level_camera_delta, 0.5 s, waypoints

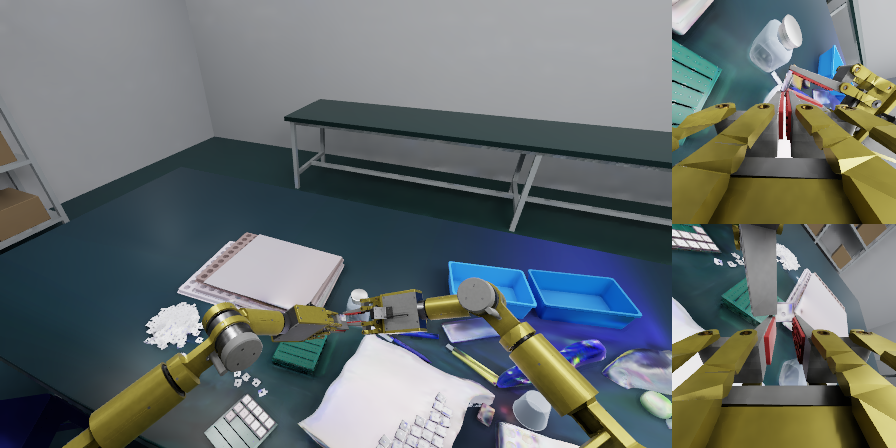R 37 672 566, -78 53 33, -4 -56 83, 19. L 14 668 537, 62 63 47, 71 -70 0, 2. Base. Camera 809, 0 55 83, 100 0 0

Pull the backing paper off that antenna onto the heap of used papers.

R500501500500500500487 L503494496500500500498 B500500500
